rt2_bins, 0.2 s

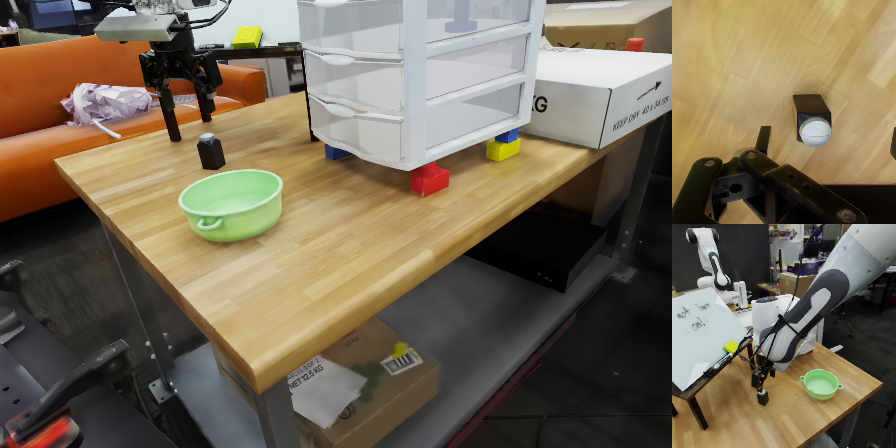R 594 247 124, 6 6 -100, -30 95 4, 88. Camera 105 -477 321, 67 55 -49, 59 -80 -9

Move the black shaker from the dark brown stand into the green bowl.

0 133 131 124 127 128 128 0
